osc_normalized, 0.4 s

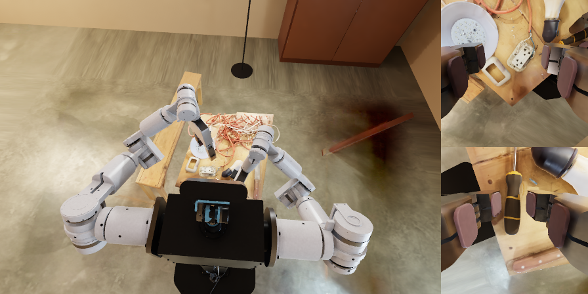R 334 -71 35, 7 16 -98, 91 -42 0, 50. L 472 82 165, 0 -14 -99, -79 -61 8, 102. Camera -142 -23 1273, 50 3 -86, 8 -100 1

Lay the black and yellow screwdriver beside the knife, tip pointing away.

[0.001, -0.005, -0.082, 0.003, -0.001, -0.017, 0.01, 0.000, 0.000, 0.000, 0.000, 0.000, 0.000, -0.98]
